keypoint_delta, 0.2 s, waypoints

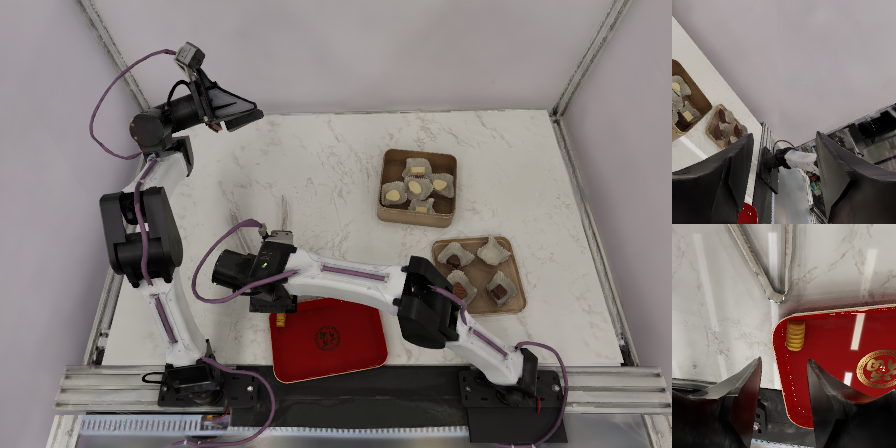R -157 888 315, -11 94 34, 99 11 1, 38. L -179 616 603, 95 -18 25, -3 -87 -50, 51. Camera 969, -3 87 49, 100 3 0

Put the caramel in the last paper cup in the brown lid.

R495516497503500506512497505 L500500500500496498500504502
